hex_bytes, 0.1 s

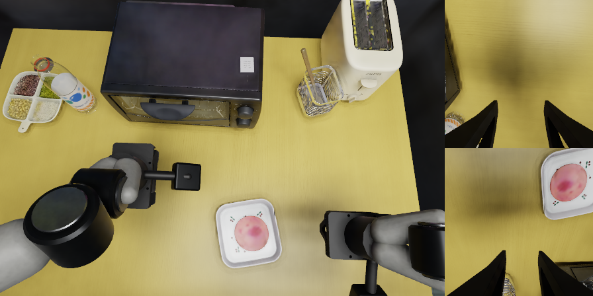R 188 503 -5, -10 99 10, -99 -11 3, 31. L -151 503 87, -1 99 11, -4 11 -99, 44. Camera 703, -1 96 28, 100 1 0

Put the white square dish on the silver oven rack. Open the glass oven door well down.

8D78418F777B7267DCB048316D18338A180781480F
